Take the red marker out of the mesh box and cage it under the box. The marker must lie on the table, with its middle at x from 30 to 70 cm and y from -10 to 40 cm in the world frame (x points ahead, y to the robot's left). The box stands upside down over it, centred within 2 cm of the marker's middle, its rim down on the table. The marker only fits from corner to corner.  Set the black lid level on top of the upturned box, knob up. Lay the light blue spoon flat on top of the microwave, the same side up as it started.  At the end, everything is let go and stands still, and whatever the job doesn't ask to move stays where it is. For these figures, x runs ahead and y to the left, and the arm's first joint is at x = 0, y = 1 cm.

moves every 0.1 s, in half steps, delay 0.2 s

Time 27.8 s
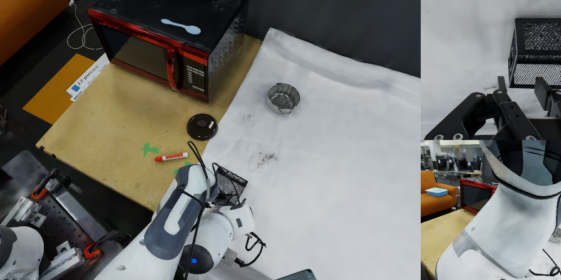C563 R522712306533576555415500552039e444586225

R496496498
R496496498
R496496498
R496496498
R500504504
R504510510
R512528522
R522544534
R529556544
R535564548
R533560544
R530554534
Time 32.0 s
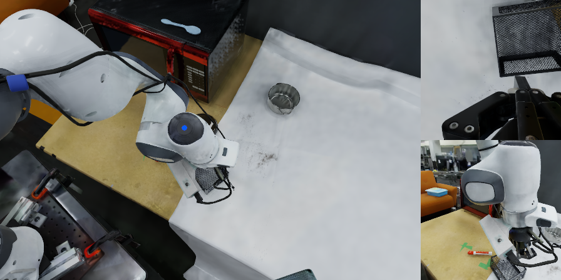C563 R506704331522596515447499585000e427556300

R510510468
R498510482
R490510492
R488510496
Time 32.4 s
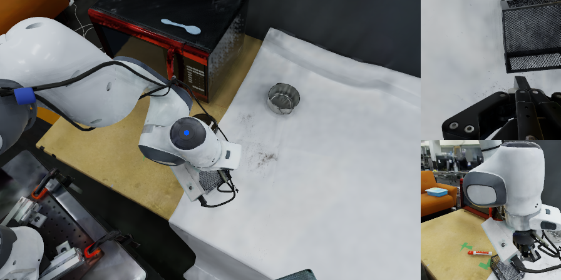C563 R510704327524596516447499585000e429557298

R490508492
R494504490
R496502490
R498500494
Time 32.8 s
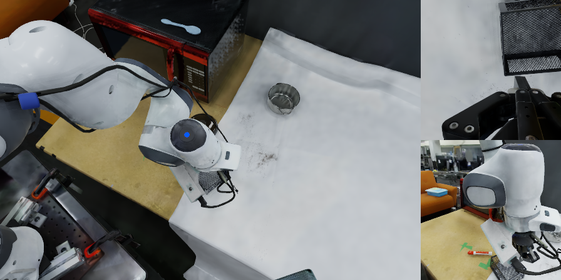C563 R509706327522596517446498584000e429557297

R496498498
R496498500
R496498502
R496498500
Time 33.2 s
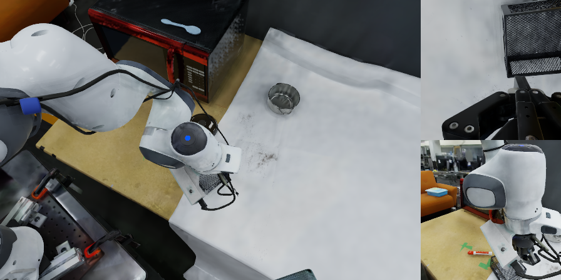C563 R509706326522596517446497584000e430557296

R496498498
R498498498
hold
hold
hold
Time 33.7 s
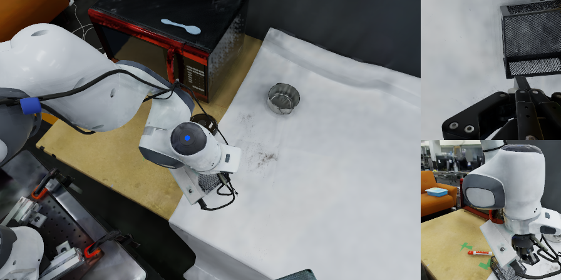C563 R509706326522596517446497584000e430557296

R494496490504498494540
R488496478506496490540
R476506462510492488537
R479496450512490486527
R475496430518484478518
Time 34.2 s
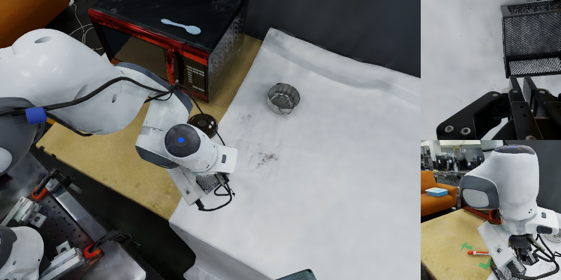C563 R506706324527594519445499583026e434557285

R483508432520484476508
R487524440522482474500e565600259
R498540472520488482500e554602331
R508552502516494490500
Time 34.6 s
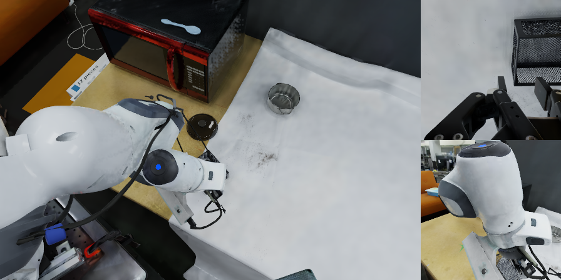C563 R503705314534590526439501579039e441561265

R514542526510498494500
R521528540506498496500
R522514536506498496500
R524506524
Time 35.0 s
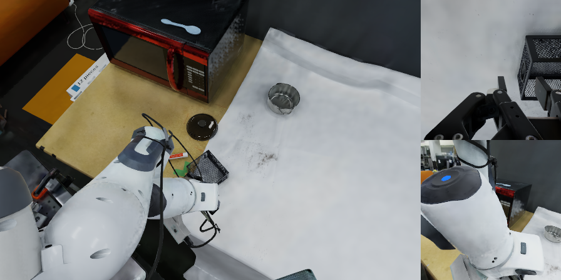C563 R502711312537588531437499578039e446570249

R522506514e506512506
R520506510e506510504
R516508508
R514510506
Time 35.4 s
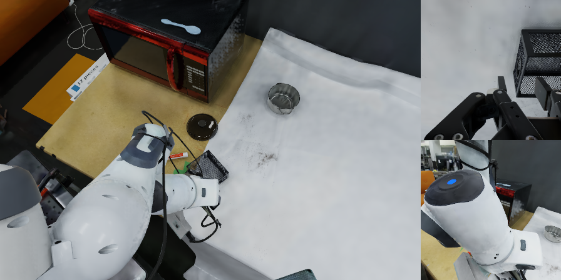C563 R503711315537587532436499577039e447572250

R512510504
R508510504
R504506504
R502502504
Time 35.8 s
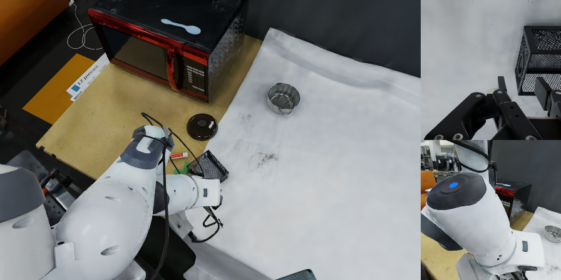C563 R504712315538586533436498577039e447573250

hold
hold
hold
hold
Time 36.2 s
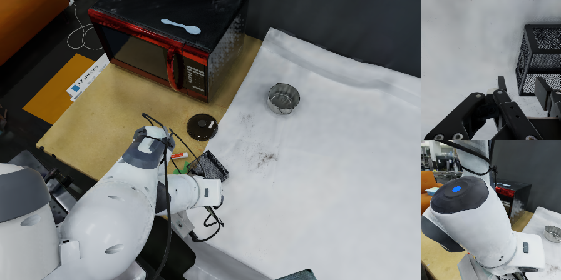C563 R505712315538586533437498577039e448574250

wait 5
R500502504
R500506508
R504516522498500500500
R508528534
R514538538
R518548538498504498500e523542556
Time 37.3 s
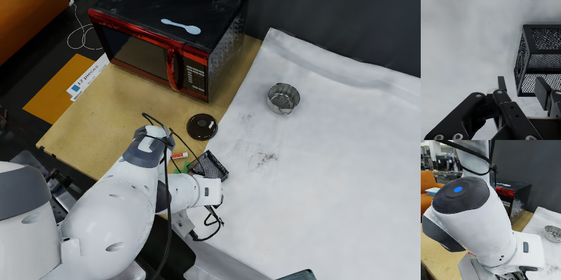C563 R505713318537587533436498577039e449575253

R522554530e523548550
R524558524
R522550520
R522544514
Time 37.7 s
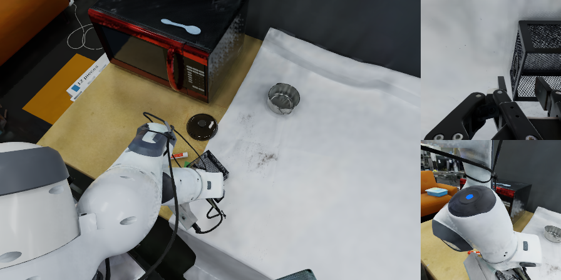C563 R507719322537587532436499577039e451578259

R516532508
R512522506
R508514504
R504510504
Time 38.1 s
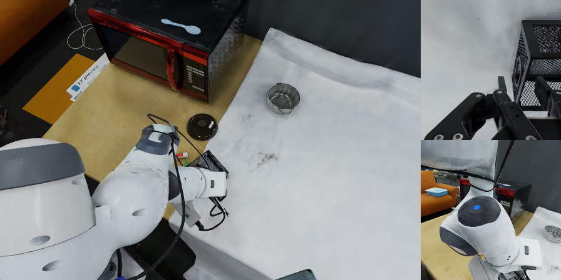C563 R509723323538587532437499578039e452582261

R502510504500500498460
R502510504500500498460
R502508504500500500463
R502506502500500498473e500502512
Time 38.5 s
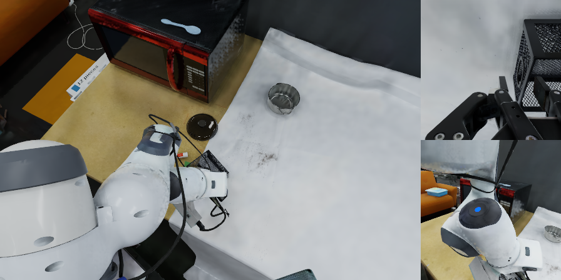C563 R509723323538587532437499578026e452583261

R502502500498500498484
R500500498498500500494
hold
R496498498
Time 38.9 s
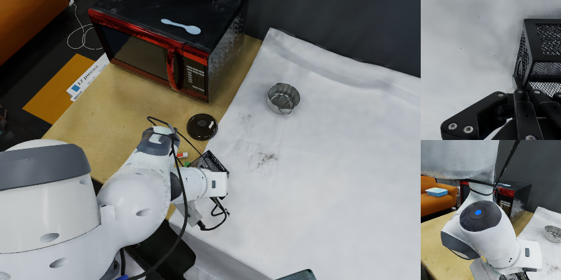C563 R510724324539586532437499577003e453583262

R496498496
R496498496
R496498496
R496498496
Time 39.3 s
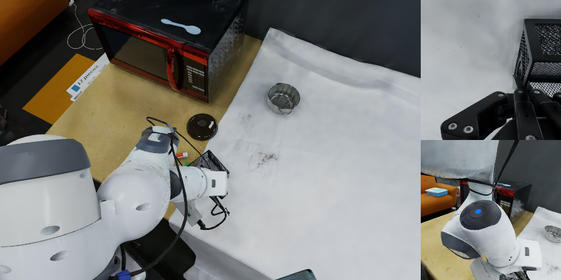C563 R510724324539587532437500578003e452583263

R496498496
R496498496
R496498496
R496498498
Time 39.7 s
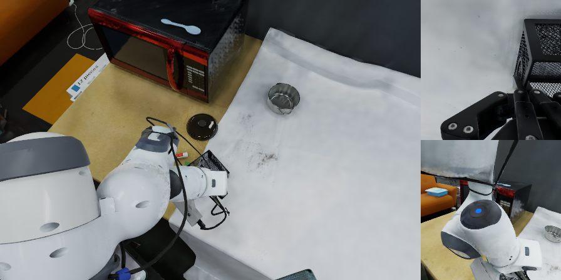C563 R510724324538587532437500578003e452583264

R496498498
R496498498
R496498498
R490488496
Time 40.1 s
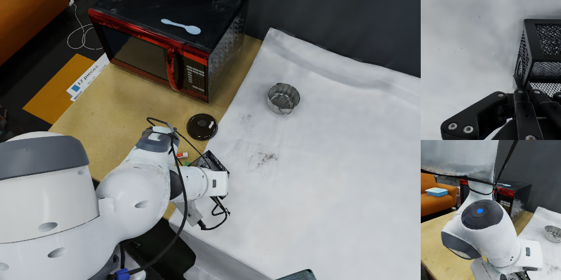C563 R510724323538587532437500577003e452582264

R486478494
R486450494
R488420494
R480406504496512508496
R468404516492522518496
